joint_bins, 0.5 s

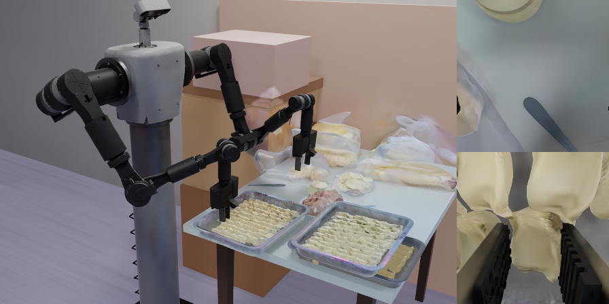R joints -61 98 41 -83 18 108 49, 370 -21 34, -1 1 -100, 7 -100 -1, 24. L joints -110 -92 102 -109 -5 131 -14, 473 420 122, -3 -1 -100, -3 -100 1, 80. Camera 1325 -1425 912, -52 78 -34, 83 56 0

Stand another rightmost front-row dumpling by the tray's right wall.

130 128 125 131 130 125 130 78 128 128 128 128 128 128 128 255
